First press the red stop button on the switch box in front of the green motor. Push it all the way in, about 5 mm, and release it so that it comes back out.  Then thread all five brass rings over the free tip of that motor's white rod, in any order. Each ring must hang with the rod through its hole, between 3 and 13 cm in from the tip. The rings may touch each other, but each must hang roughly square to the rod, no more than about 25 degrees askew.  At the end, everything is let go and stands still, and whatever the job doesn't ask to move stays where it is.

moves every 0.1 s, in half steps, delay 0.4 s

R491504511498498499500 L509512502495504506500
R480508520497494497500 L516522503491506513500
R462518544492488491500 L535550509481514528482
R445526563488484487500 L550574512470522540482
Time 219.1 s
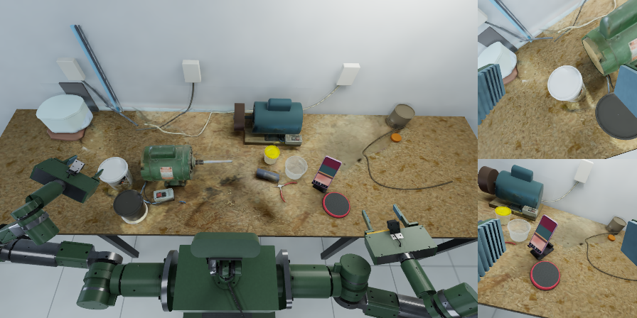C558 R613695325499535594596473511086e683713254 L377696364499563578585542468086e309691292

R433534577485482487500 L559588514464524551477
R428540586483480486500 L565596517460526555482
R417544577483478486500 L568600517460528555477e618398624
R411550569482480487500 L568602517459528557481e645416642
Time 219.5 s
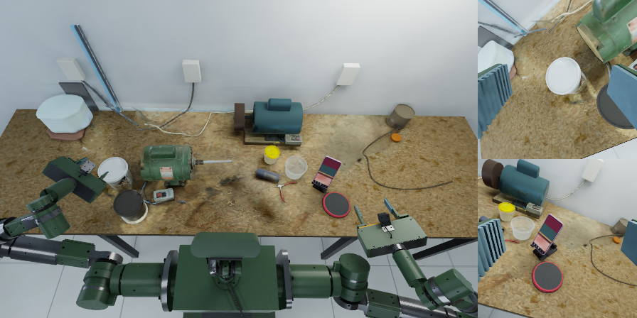C558 R607698333496539592594470518086e682706251 L382704365493571570575550456073e313682297

R407554549482480490500 L565598517459528557476
R398562535482478490500 L565598517459528557481
R394560519485480493500 L550578512469522542482
R391564509484480494500 L536560507477516530486
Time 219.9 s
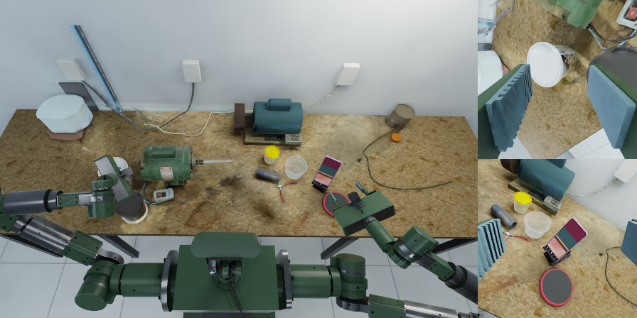C558 R591707350488551585586463534086e672677249 L396725368473583550540556428041e335660318

R392562499485480495500 L526550507483510522489
R392564491486482498500 L523552507487510521493
R394562485486482498500 L519556506488510516500
R395564480487482497500 L516562503490508515500
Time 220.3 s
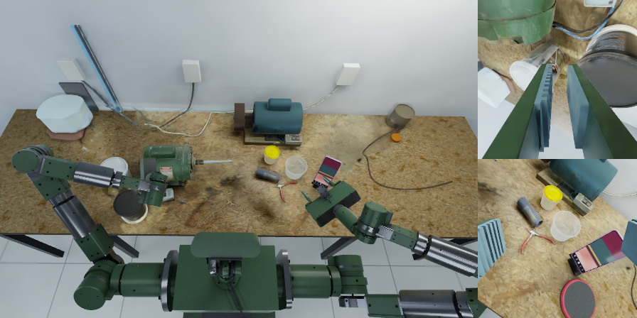C558 R570720357480561576578463550086e652644264 L408743371451580534506542410010e367653343

R395562478487482499500e355458572 L506564502494504510500
R392562478487482499500e364478580 L502566501496502505500
R396558479489484498500 L499564502
R402558478489484498500 L497562500
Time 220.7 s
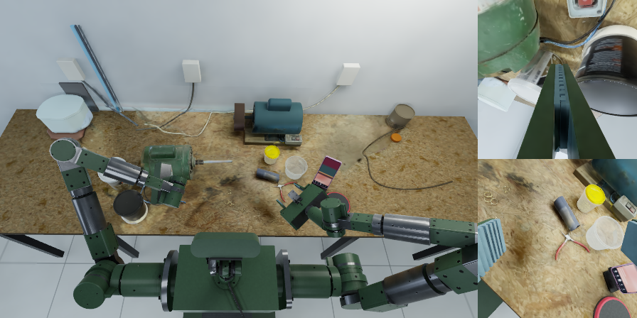C558 R547734355472569566571469563086e625627284 L413755373442576530494533406000e383658354

R418548482490486499500 L496546499
R438536486492490501500 L497528500
R458522490494494500500 L499512502e495516509
R473512492497496500500 Le493510505
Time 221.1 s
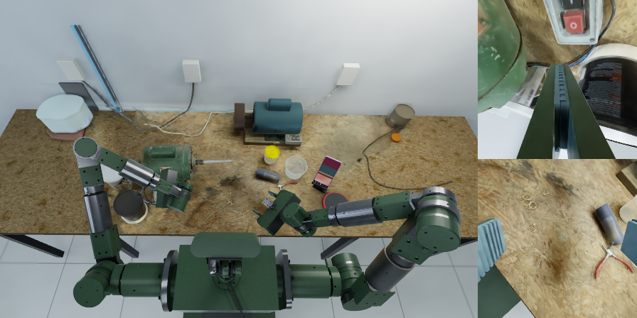C558 R525747350464575556563475573086e598622301 L413769374440574529492531405000e390667361

R487504497
R494498500
R497496500
R496496499
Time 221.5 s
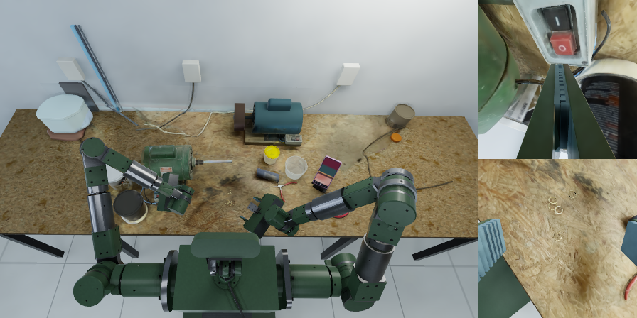C558 R514754348461578550558479579086e585625311 L413775373440574529491530405000e392672364

R496496499
R497496500
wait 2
L499502502
L499504502
L497506503
L499506504
L500506503
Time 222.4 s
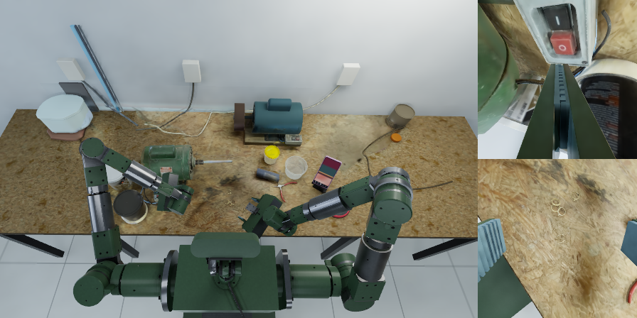C558 R513754348461578549557479579086e584626312 L413775373440574529491530405000e391672364

L499506502
L497506503
L497504503
L497506503
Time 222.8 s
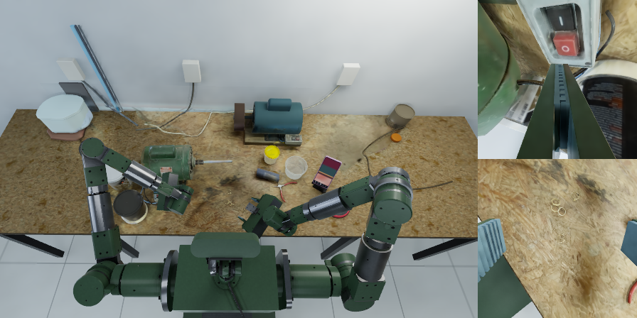C558 R513754348461578549557479579086e584626312 L413775374440574529491530405000e391673365

L497506503
L497506503
L497506503
L497506503
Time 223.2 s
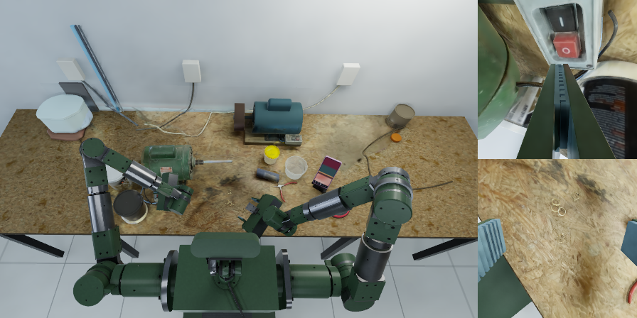C558 R513754348461578549557479579086e584626312 L412776374440574530491530405000e391673365

L499506502
L499506502
L499506502
L500506500
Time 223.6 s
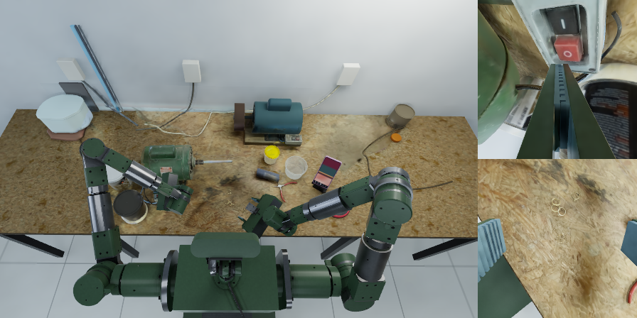C558 R513754348461578549557479579086e584626312 L412777375440574530491530405000e390674365

L501506498
L500504500
L500504500
L502506501
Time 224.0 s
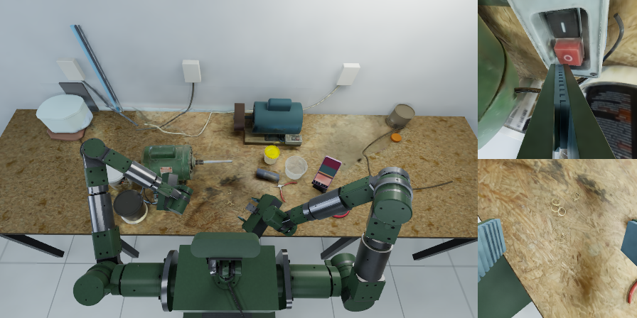C558 R513754348461578549557479579086e584626312 L412778375440574529491530405000e390675366

L502506501
L500506500
L500506500
L500506500
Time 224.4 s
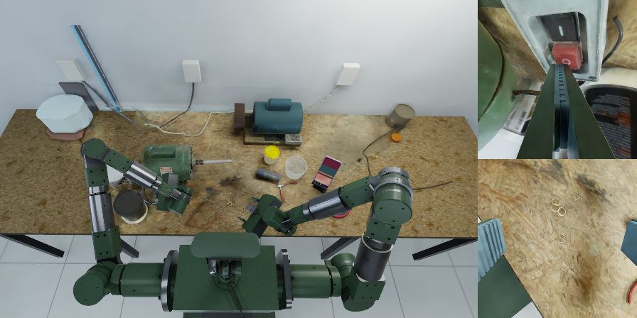C558 R513754348461578549557479579086e584626312 L412779375440574529491530405000e390676366

L500506500
L500508500
L500500500
L500500500
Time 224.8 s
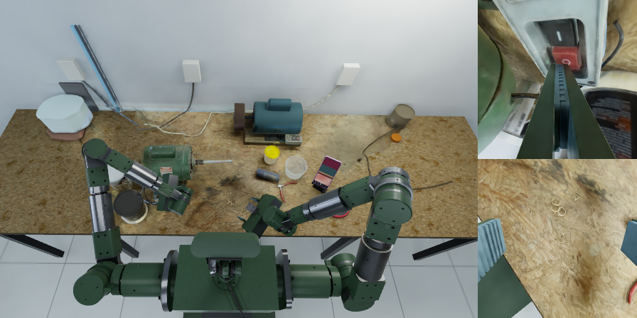C558 R513754348461578549557479579086e584626312 L412780375440574529491530405000e391677367

L500512500
L500506500
hold
hold
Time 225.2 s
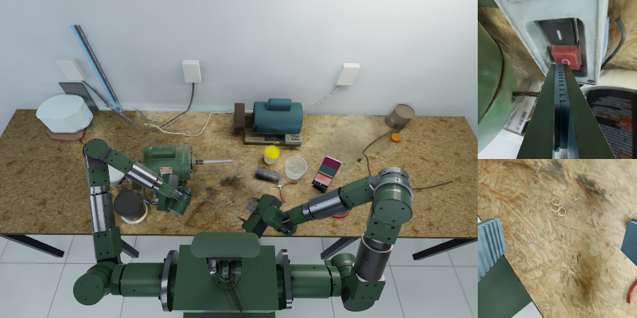C558 R513754348461578549557479579086e584626312 L412780375439573530491531405000e391677367

R502512504494506500495 L501488498
R501522508489516498495 L501474498
R504548517476534495483 L503440500500498494500
R506572524466548494485 L507412501501498487500
R508586528458558493477 L520416501503496469514
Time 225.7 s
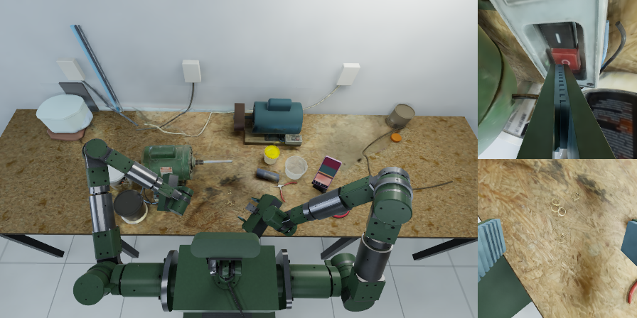C558 R513754348461578549558479579085e583626313 L412780376439574530491531405000e390676366

R508590528455562490481 L530434499503492454511
R504580522461554493480 L531442498502490446519
R502564515468542494485 L534448498502492443515
R502546513480528496490e506558566 L540444497503490436521
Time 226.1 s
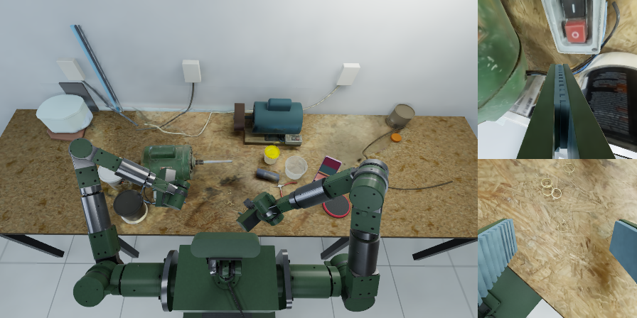C558 R513765352477588542578491562063e576631322 L414768375446579528495531405004e382669360

R499534507486518498494e506544548 L544438498502488428516
R495530509490512499500 L543438500501488426520
R492532509493510499500 L547436498501488426516
R492526506 L544440498502488430519
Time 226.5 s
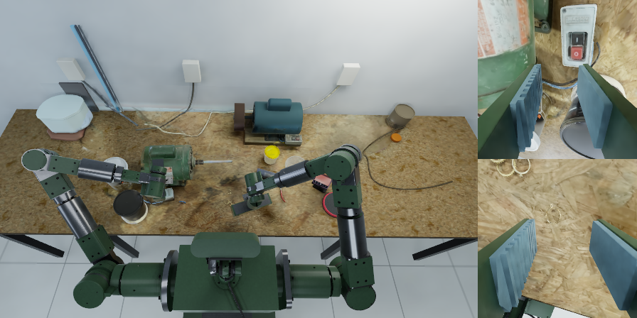C558 R515780357494597523595498532038e572645342 L421755375479594527514530406034e356668348

R492522506 L540442497502488433515
R495514503 L531452498500492445513
R496508502e504516514 L525462498500492455509
R497504500e509514514 L517476499499494470506
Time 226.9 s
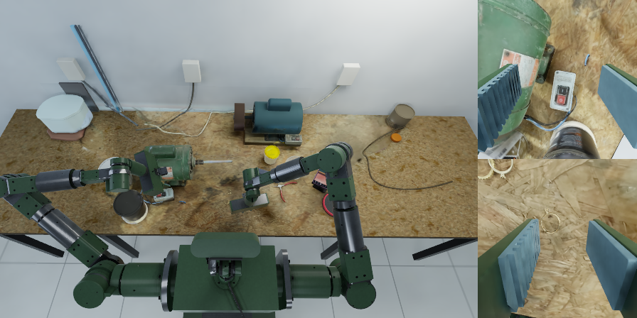C558 R513787359497598517597499524035e571653349 L431742374529591529535518408065e331680333

L508486499500498484500
L504494501501500493500
hold
hold
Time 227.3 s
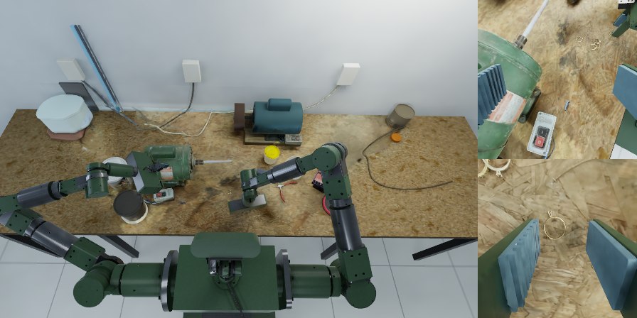C558 R512790359497599517597499523035e569656351 L438732374559574532545502411084e319694323

hold
R499502502
R497504503
R496504505
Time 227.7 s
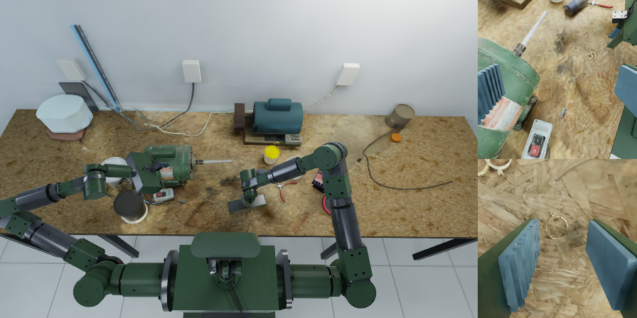C558 R512790359497599517597499523035e570657352 L439731374563571532546500411086e317696321

R496504505
R496504505e507514514
R496506505e508516515
R496506502
R497504503
R497504503
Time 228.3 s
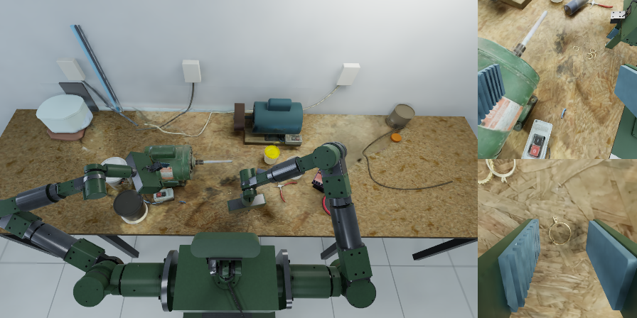C558 R511791360497599517597499523035e570657353 L439731374563570532546500411086e317696321

R496504502
R499506502
R499506502e508514512
R500504500e509516514
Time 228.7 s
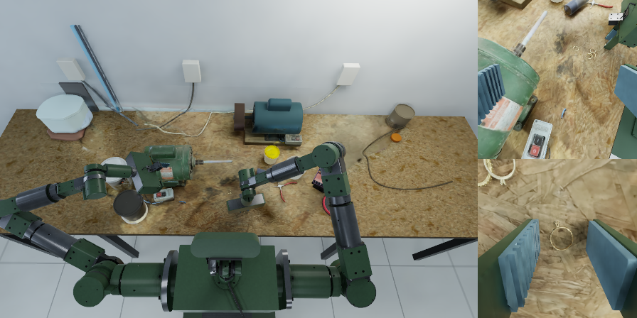C558 R511792361497599517597499523035e570660354 L439731374563570532546500411086e317696321

R500504497
R500504500
R499504502
R500500500
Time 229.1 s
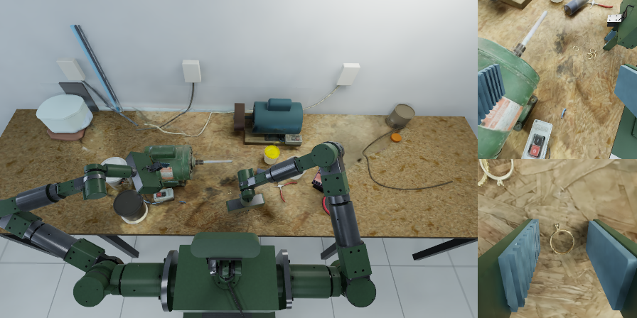C558 R511793361497599517597499523035e570661356 L439731374563570532546500411086e317696321

R500500500
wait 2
R500500500500500500466
R500500500500500500466
R500500500500500500483
R500500500500500500484
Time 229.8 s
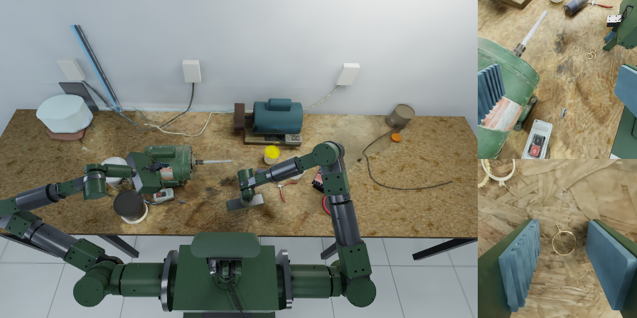C558 R510793361497599517597499523034e571662356 L439731374563570532546500411086e317696321

R500500500500500500484
R500486500499504502490
R500472500496506505490
R500450516487520515490
R499432531477536523490
R498452557468550533490
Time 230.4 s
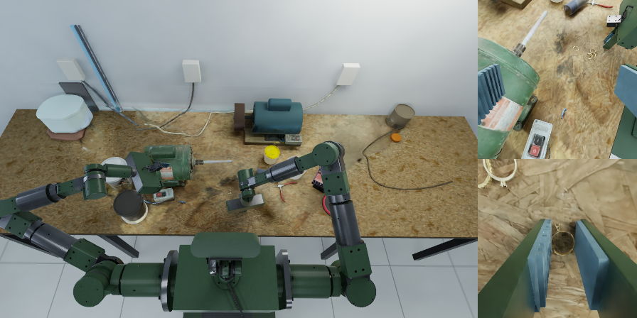C558 R510792361497599517597499522018e575662357 L439731374563570532546500411086e317696321

R497476577460560542490
R502486584459564544490
R502488586459566544490
R500488588460564542490
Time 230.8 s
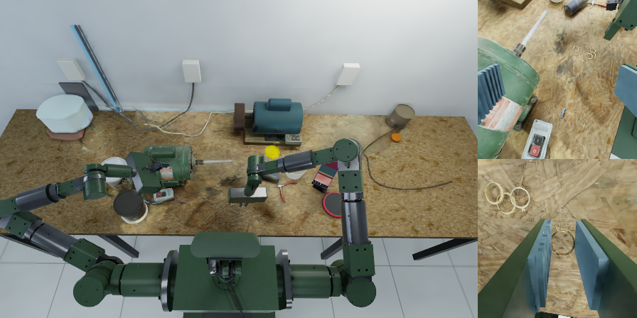C558 R510782366486599506599514503018e588664358 L439731374563570532546500411086e317696321

R500488588459562541490
R502488586458562543490
R502488586460562542490
R502492576466552536490
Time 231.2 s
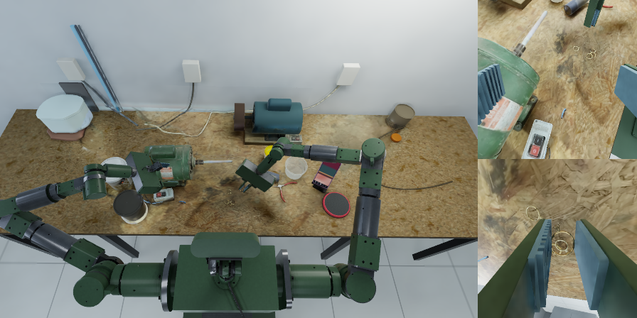C558 R509779384454589492579536451017e614682364 L439731374563570532546500411086e317696321

R503494561472542529490
R497494546477534523490
R494494534484526518490
R485494524491516511490
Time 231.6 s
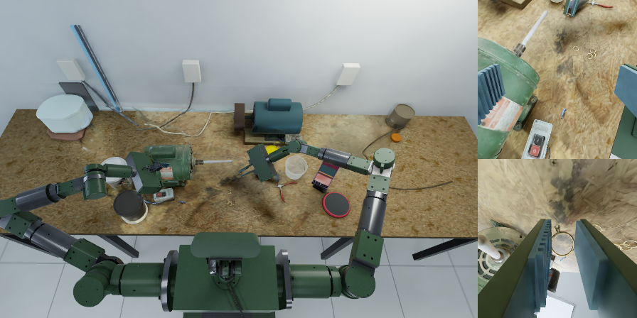C558 R508776402427568496536534413017e629701364 L439731374563570532546500411086e317696321

R477492512495508506490
R478492504497504503490e492520506
R482496500e493518505
R486498498
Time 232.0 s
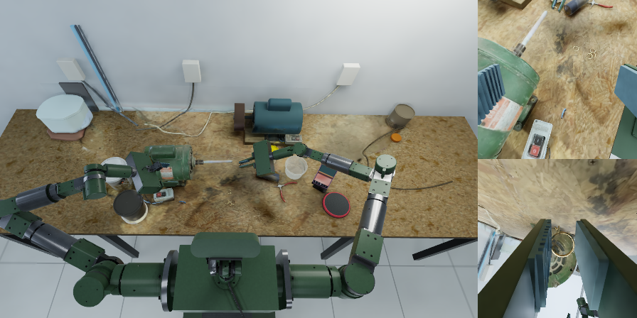C558 R507775411417555505510524403017e634711363 L439731374563570532546500411086e317696321

R492496501
hold
hold
hold
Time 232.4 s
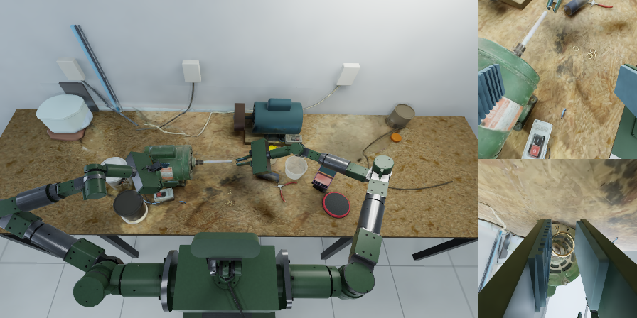C558 R503773412416554507506522403017e632714364 L439731374563570532546500411086e317696321

hold
R493496502
R486492507
R479492509
R476496506
R470500501
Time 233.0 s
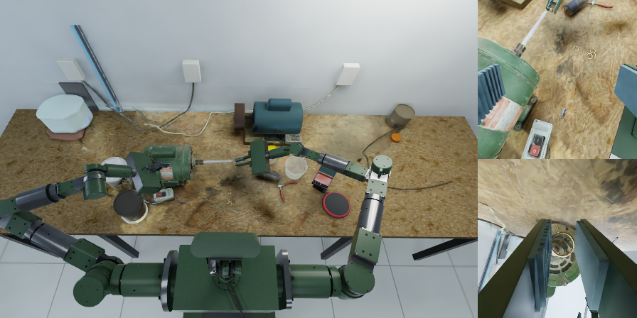C558 R502773412416554507506522403017e631714364 L439731374563570532546500411086e317696321

R466504497
R466502497
R464500498
R464500498
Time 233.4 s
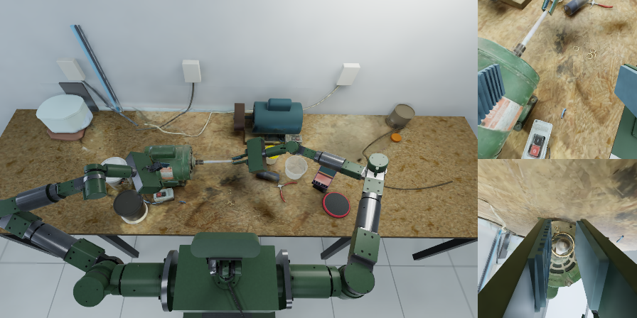C558 R498772414416554507506522403017e628713366 L439731374563570532546500411086e317696321

R463500497
R466500497
R467500498
R474500499
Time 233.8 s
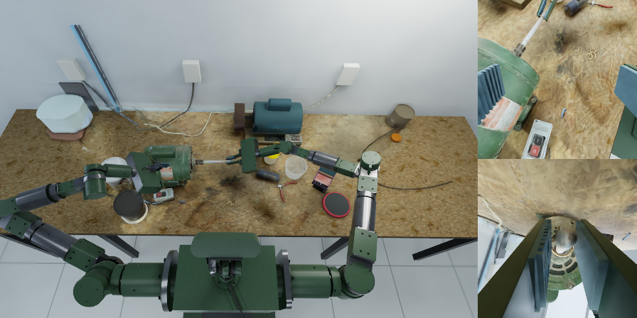C558 R490772414416554507506522403017e622713368 L439731374563570532546500411086e317696321

R480500499
R487500499
R491500498
R496500499500500500517
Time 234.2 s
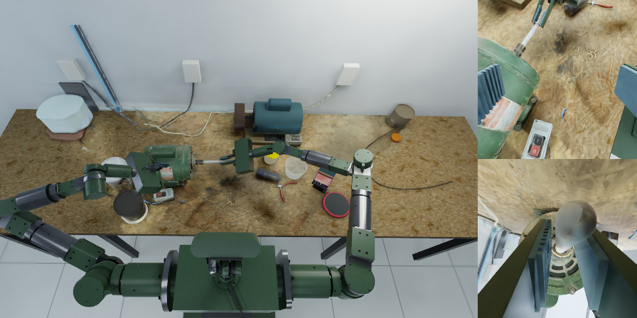C558 R483772413416554507506522403017e616712370 L439731374563570532546500411086e317696321

R500500500500500500517
R500500500500500500509
hold
hold
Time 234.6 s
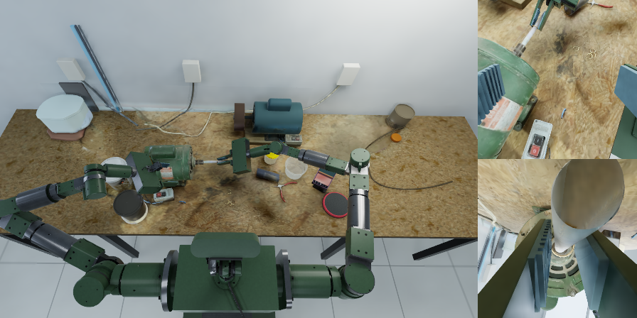C558 R481772413416554507506522403021e614712371 L439731374563570532546500411086e317696321

hold
hold
hold
hold
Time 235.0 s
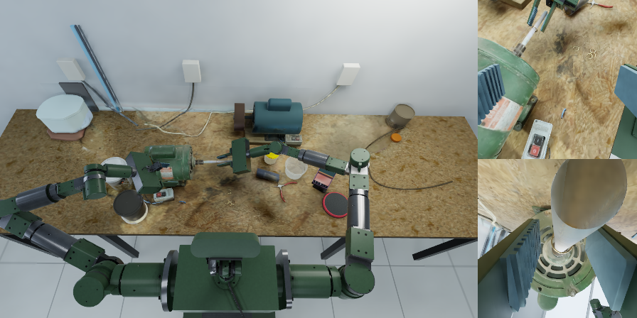C558 R481772413416554507506522403034e615712371 L439731374563570532546500411086e317696321

hold
R517498502
R533498502
R565494504
R591492505
R594494499505492494500
R592498495512484489500
R548510473527460475500
R501522450540438460500
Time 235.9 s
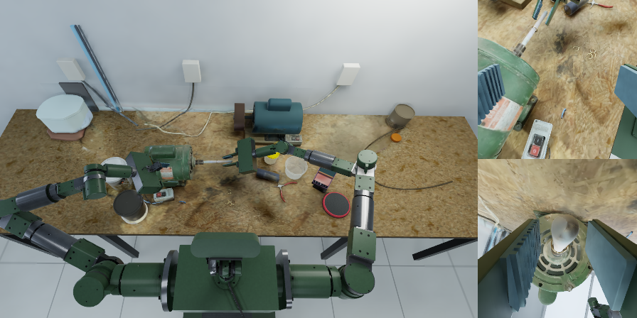C558 R490771413416554507507522403034e621712369 L439731374563570532546500411086e317696321

R483522446545432457500
R482522445544430456500
R483524446542432457500
R481522449544432459500
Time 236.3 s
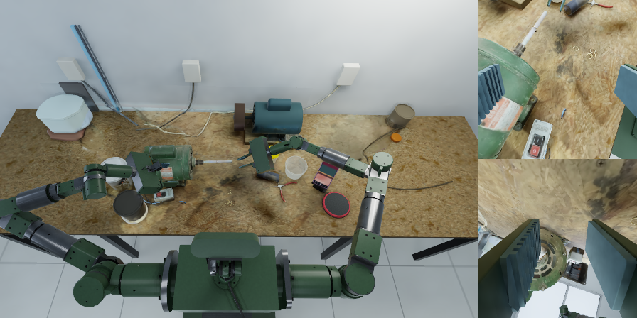C558 R505773409424565497532533411034e627707366 L439731374563570532546500411086e317696321

R481524449545432457500
R482522447542432457500
R484518454538440462500
R486516461533450468500
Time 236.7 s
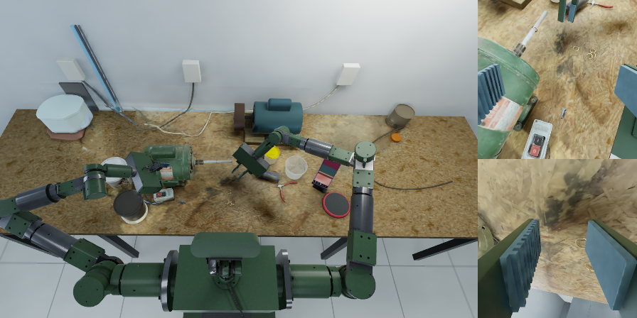C558 R502778398453588490580538455034e608693369 L439731374563570532546500411086e317696321

R488516471524460476500
R489514480519470482500
R488520487515478486500
R487524494511484491500
